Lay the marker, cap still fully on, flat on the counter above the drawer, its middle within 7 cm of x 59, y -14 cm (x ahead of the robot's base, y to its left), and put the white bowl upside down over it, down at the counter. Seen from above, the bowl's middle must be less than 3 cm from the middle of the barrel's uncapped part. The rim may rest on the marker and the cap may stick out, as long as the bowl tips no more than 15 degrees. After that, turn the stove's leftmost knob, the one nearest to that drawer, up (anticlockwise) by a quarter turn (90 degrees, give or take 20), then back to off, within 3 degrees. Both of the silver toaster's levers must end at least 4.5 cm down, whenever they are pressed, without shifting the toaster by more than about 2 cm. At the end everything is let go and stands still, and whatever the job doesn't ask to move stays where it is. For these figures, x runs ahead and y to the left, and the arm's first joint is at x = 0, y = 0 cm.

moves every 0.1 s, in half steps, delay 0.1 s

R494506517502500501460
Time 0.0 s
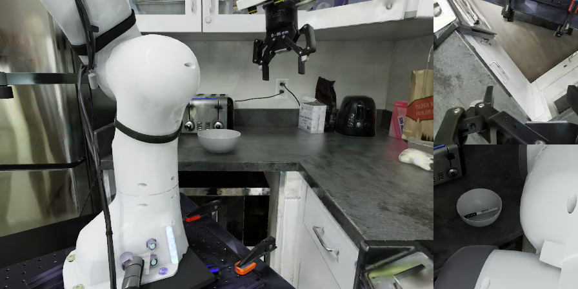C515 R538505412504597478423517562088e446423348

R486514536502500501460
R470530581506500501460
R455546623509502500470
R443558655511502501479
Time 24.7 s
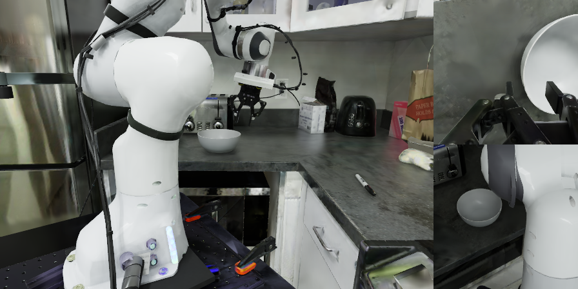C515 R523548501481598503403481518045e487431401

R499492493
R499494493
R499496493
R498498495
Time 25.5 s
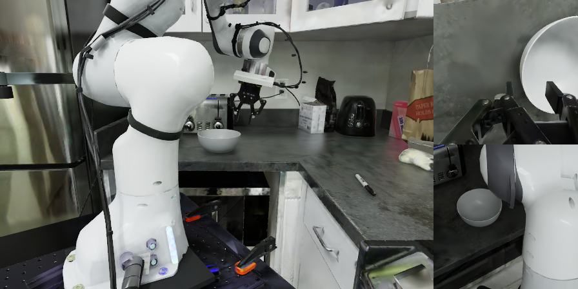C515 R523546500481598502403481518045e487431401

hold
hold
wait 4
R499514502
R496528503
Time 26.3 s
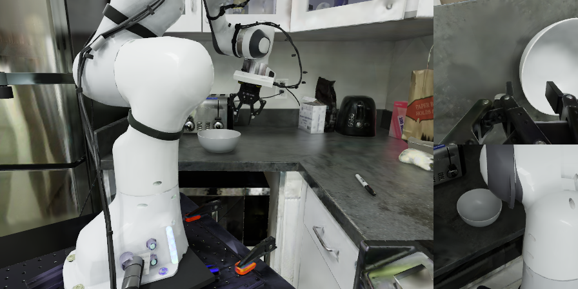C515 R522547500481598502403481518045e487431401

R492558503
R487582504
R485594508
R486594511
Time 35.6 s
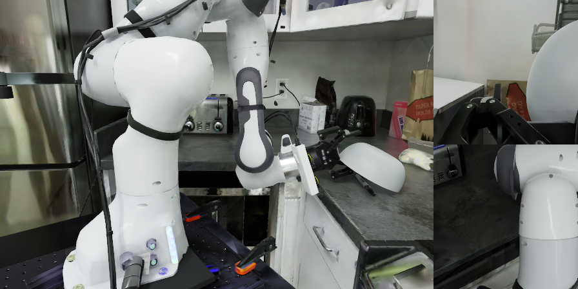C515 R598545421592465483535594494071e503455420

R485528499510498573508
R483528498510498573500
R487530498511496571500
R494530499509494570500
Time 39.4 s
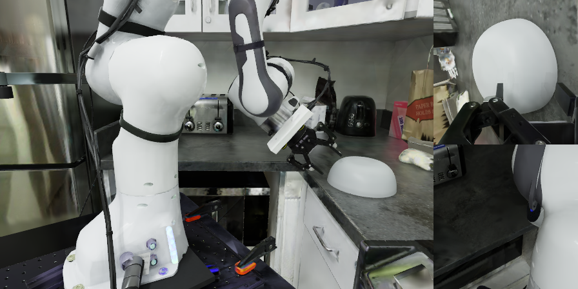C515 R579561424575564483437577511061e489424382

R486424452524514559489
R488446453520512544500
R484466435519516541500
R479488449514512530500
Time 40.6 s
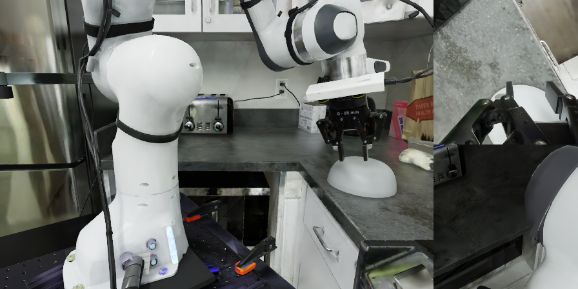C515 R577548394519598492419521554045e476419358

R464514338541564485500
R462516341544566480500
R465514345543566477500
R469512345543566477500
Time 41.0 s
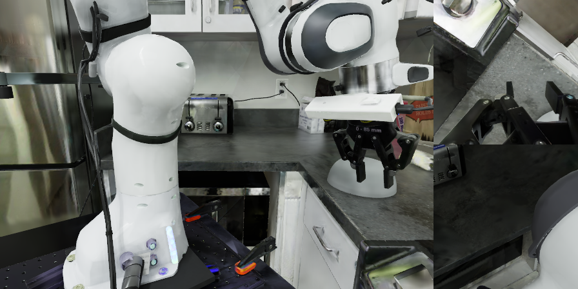C515 R573551363523597504445509583045e466420347

R473512347543564477500
R477512347540564478500
R486514374533556479500
R495516403526546480500
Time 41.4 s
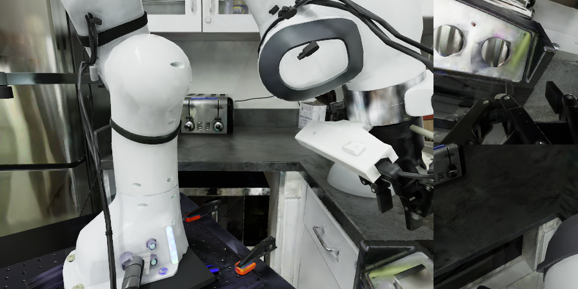C515 R569554337536592513477495597045e458423338

R509520451514530482500
R519524480501518485500
R524528497494512486500
R523532498488510487500
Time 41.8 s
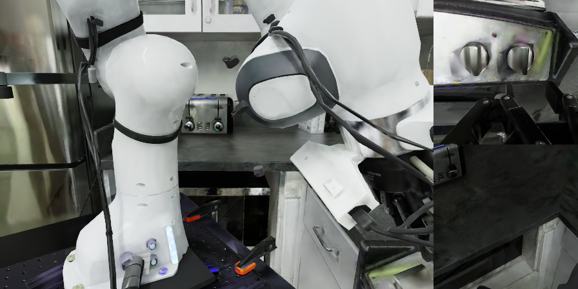C515 R568556329547587514493489599045e457426330

R522534491485510490500
R521534486482508491500
R521530481481508493500
R520524479481508493500
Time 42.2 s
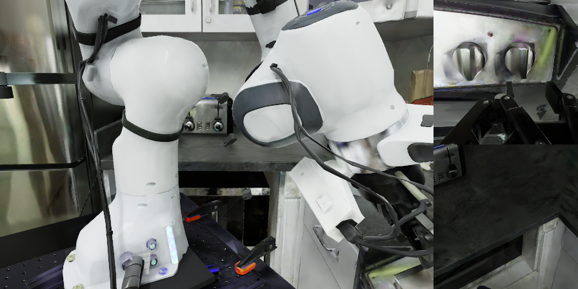C515 R571561331552585509496492600045e467427327

R518514478483506494500
R515506479488504494500
R512498477489502495500
R510496476491502495500
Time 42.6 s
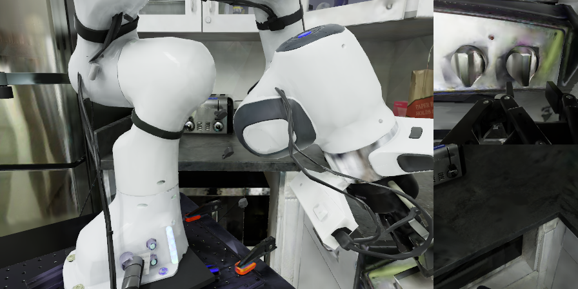C515 R572565331553585504498496600045e476427327

R512494477493502496500
R513492480493502496500
R513492484495502497500
R511494488
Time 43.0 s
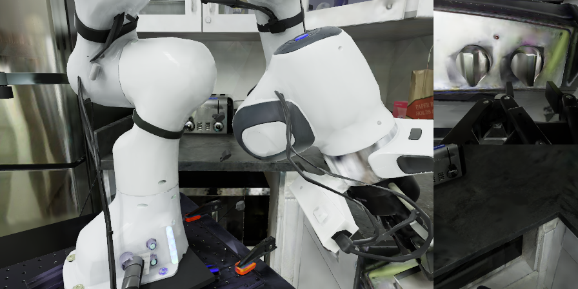C515 R572565329554584502499498600045e477428326

R507496490
R505498496
hold
hold
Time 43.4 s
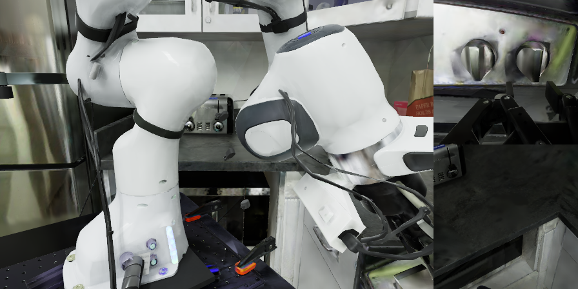C515 R573564328555584501499500600045e478427327

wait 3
R498504504
R497510505501500503500
R496520507501500507500
R495528509501500512500
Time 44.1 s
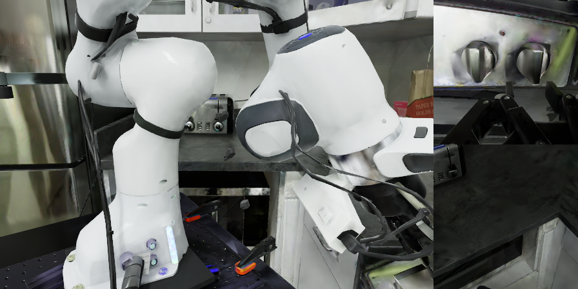C515 R573565328554584501499500600045e479427327

R495534511499500515500
R493538510498500517500
R494538508498498517500
R495534506499496515500
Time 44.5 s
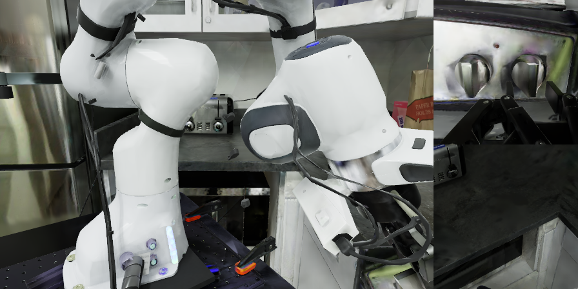C515 R572570330549587500501499600045e484428329

R497524501499496511500
R496516498498496508500
R496512498499496506500
R496508498500496504500
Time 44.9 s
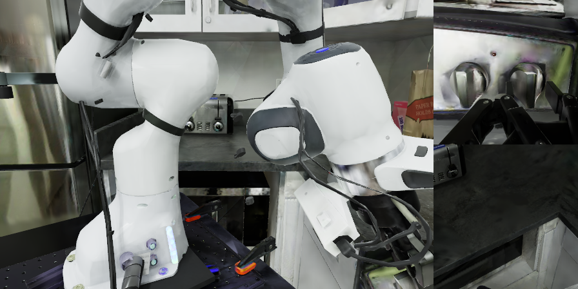C515 R572572330546589499502500600045e488428331

R496506498500496504500
R496506498500496504500
R497504496
hold
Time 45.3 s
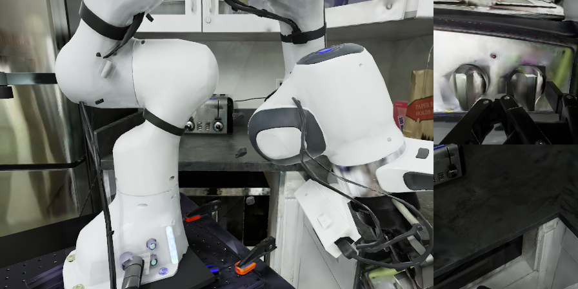C515 R571573330544590500501500600045e488428331

hold
R500502500500500500462
R500502500500500500462
R499502502500500500464
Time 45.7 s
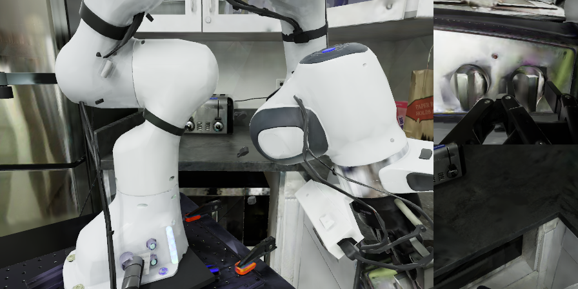C515 R571573330544590500500500600043e488428331

R501500503500500500475
R501500503500500500485
R501500503500500500494
hold
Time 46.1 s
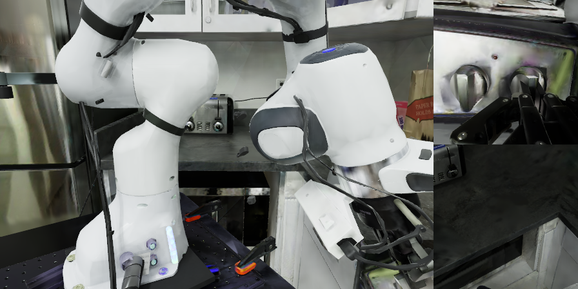C515 R571573330543590500500500600011e489428331

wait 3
R498498499494486499490
R498494499487472500490
R498494499469436500490
R497494501455406500490
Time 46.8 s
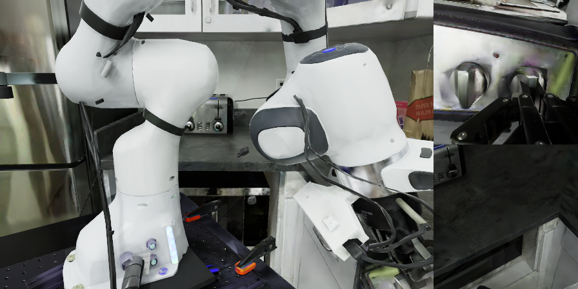C515 R571573330543590500491504600012e488428331

R497494501445386499490
R497494501438376498490
R497494501436372499490
R497496501436372499490
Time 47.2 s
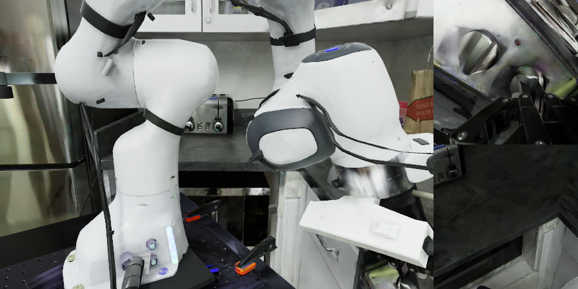C515 R571573330544590501440528575011e488427333

R496496503442384500490
R496496503448398500490
R496496503462422501490
R496496503472442502490
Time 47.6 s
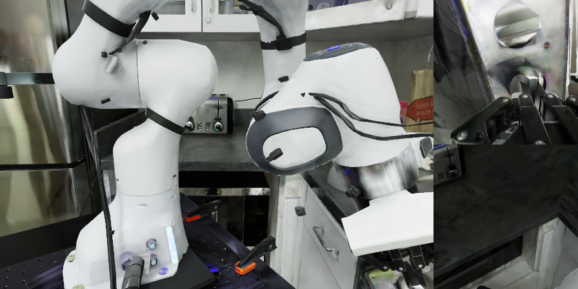C515 R571573330544590500412543520011e489427335

R495496502484466501490
R495496502491482500490
R494496504494490499490
R494496504496494500490
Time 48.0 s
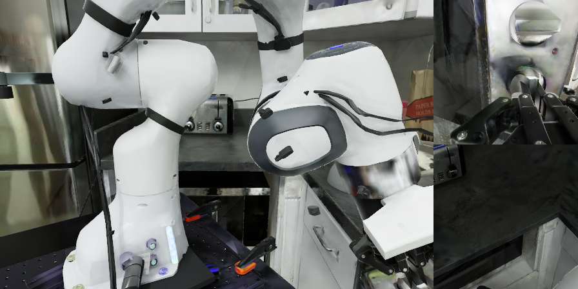C515 R571573330544590501410544501012e490426335

R494496504
R494496504
R494496504
R494496504
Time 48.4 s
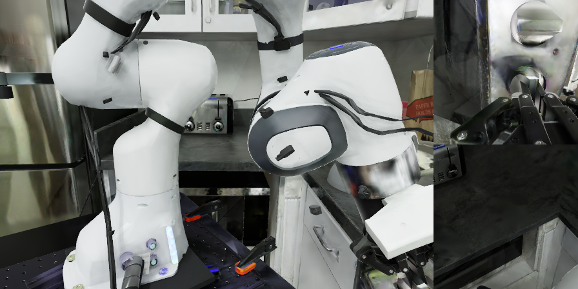C515 R571573330544590500410544499012e490426336

R494496504
R494496504
R494496504
R494496504
R494496504
R494496504509522500490
R494496504521542499490
R494496504538580499490
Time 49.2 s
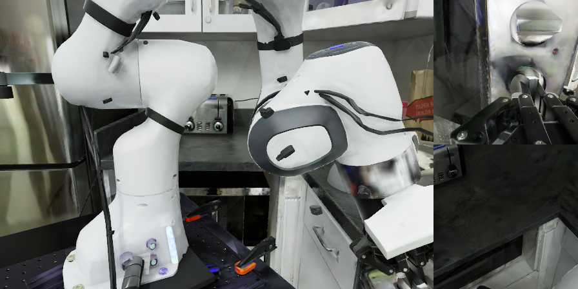C515 R571573330543590500410543502012e490426336

R495496502552608500490
R495496502561626500490
R496496503564634499490
R496496503564634497490
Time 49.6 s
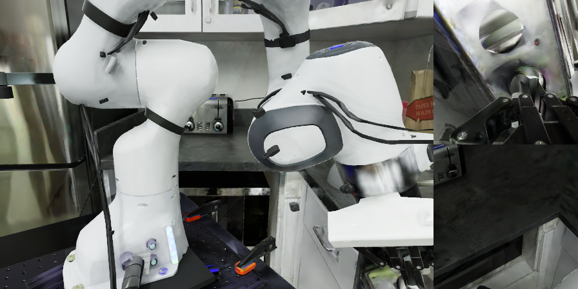C515 R571573330542591500424536555012e489426335

R496496503564634497490
R497496501558620496490
R497496501552606495490
R497496501539580493490
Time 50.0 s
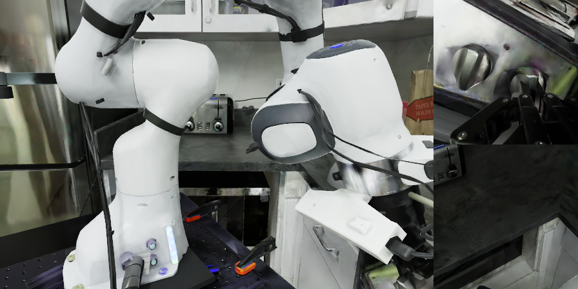C515 R571573330541591500473512596011e488427334

R497496501530562495490
R498496499519540494490
R498496499512526495490
R498496499507518495490
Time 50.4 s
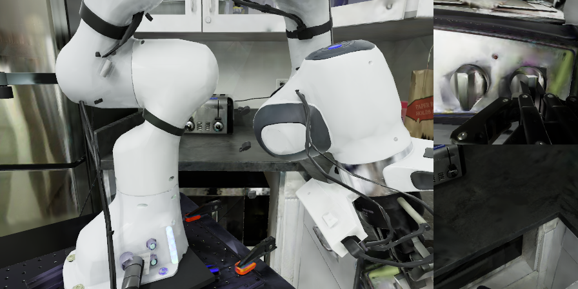C515 R571573330542591500499500600011e488427332

R498496499507514495490
R498496499505512494490
R498496499505512494490
R498496499505512496490
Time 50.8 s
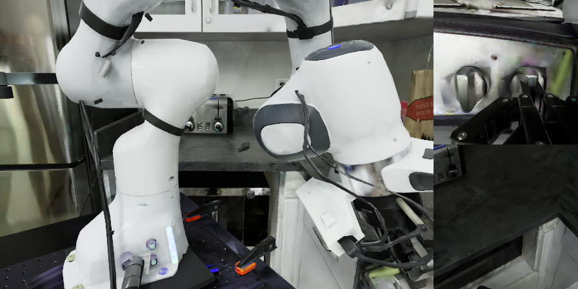C515 R571573330542591501502499600012e488427332

R498496499504508497490
R498496499504508497490
R498496499501506498490
R498496499
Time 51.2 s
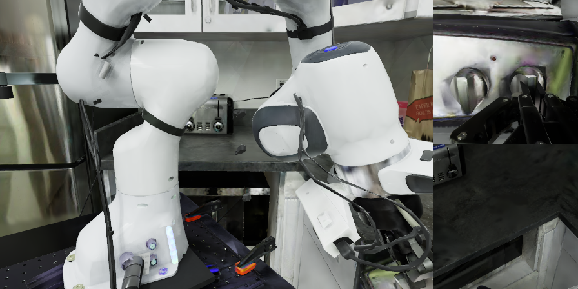C515 R571573330543590501504497600012e487428330

R498496499
R498496499
R498496499
R498496499
R498496499501504498533
R498496499501504498533
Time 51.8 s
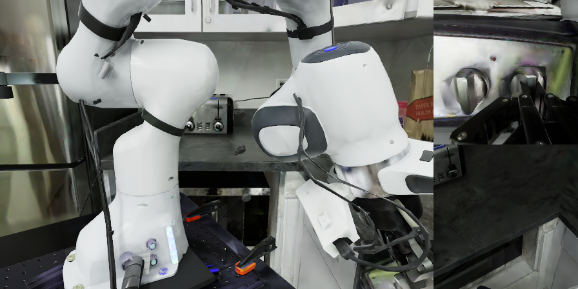C515 R571573330543590501504497600012e487428330

R496494500501504498533
R495496504499498502524
R495486504498496499514
R496476503496494498505
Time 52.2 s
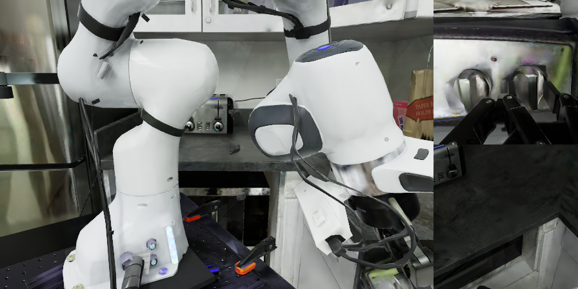C515 R570572330545590500508496600043e486428330

R497462501495490493500
R500452500493486487500
R502454501492484485500
R504460502493484483500
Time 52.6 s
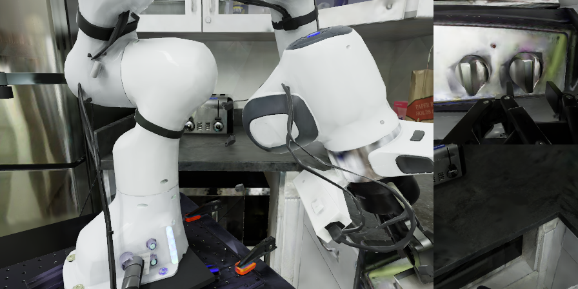C515 R571566330550587499506497600045e480426331

R503476508495486488500
R504488513499488493500
R505496516499488497500
R506500514501490498500
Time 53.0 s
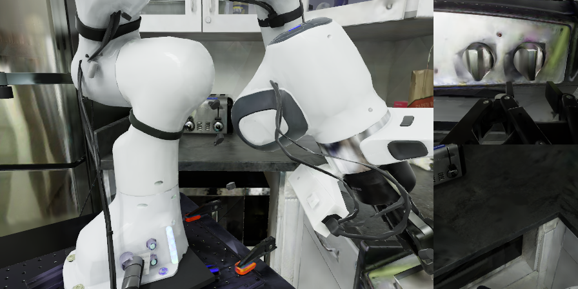C515 R571562329554584498504500600045e476425331

R505500512500490500500
R505502512500490500500
R504502509500492500500
R501504507502492501500
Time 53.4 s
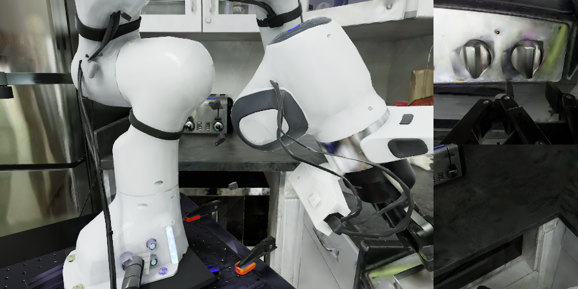C515 R571561329555584498503501600045e476425331

R500504504
R497506501
R497504496
R500502496
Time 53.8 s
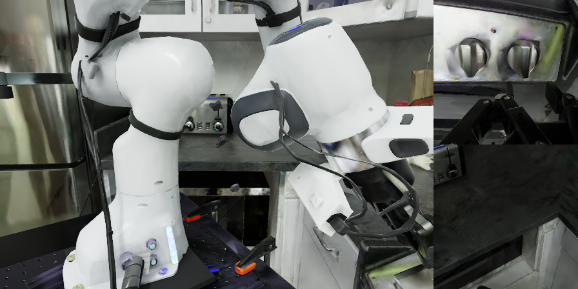C515 R572561331555583500500500600045e475426330

R502500496
R504500497
R504498497
R504498497
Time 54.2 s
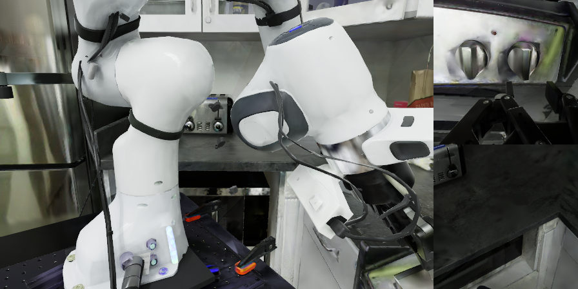C515 R571562331555584501499499600045e475426329

hold
hold
hold
hold
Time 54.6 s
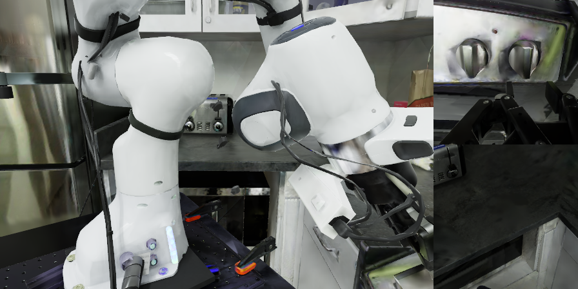C515 R572562330555584501499499600045e475426329

hold
hold
hold
hold
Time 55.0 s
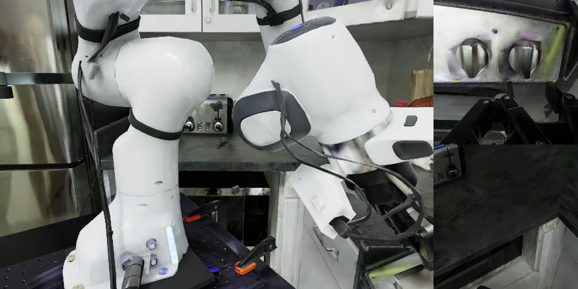C515 R572562330555584501499499600045e475426329

hold
hold
hold
hold
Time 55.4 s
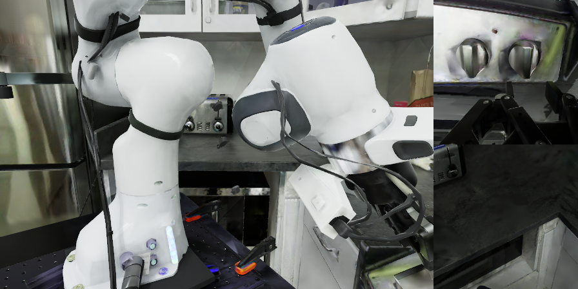C515 R572562330555584501499500600045e475426329

hold
hold
hold
hold
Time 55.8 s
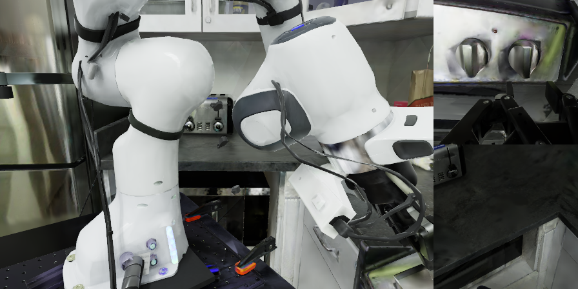C515 R572562330555584501499500600045e475426329

done
